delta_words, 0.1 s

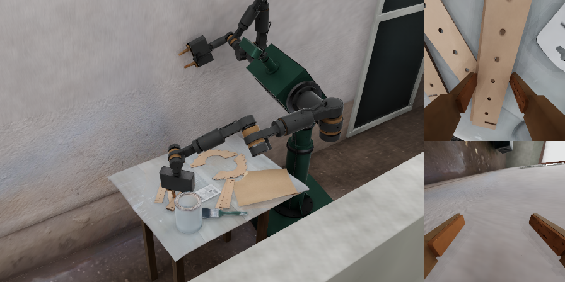R -148 857 2004, -88 35 -32, -33 -94 -11, 72. L -143 1200 1326, 0 99 13, 96 3 -28, 36. Camera 1224, 0 56 83, 100 0 0

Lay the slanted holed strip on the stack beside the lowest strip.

R tipaway 0 L open 36
